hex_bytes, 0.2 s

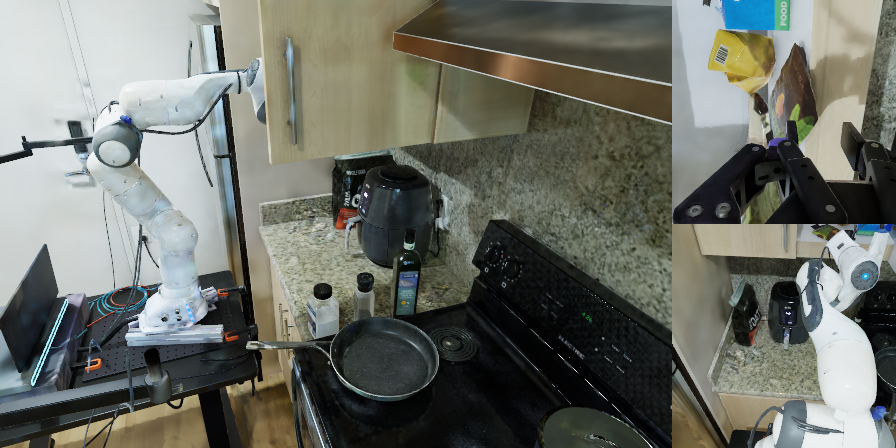R 104 257 1238, 91 22 34, -21 98 -7, 40. Camera 920, 0 47 88, 100 0 0

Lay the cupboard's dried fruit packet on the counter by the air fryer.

7FB84281B85E80380C779
